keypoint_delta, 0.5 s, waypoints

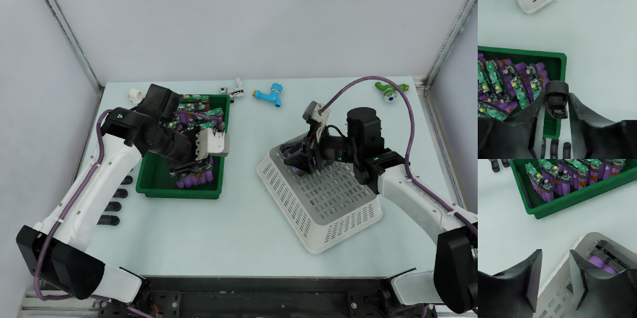R 86 751 490, -88 30 36, 41 13 90, 31. L -134 714 449, 56 81 17, 1 20 -98, 25. Camera 963, -5 84 54, 100 6 0

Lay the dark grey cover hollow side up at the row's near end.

R530457484599585598638573552 L389546454385532547391539497
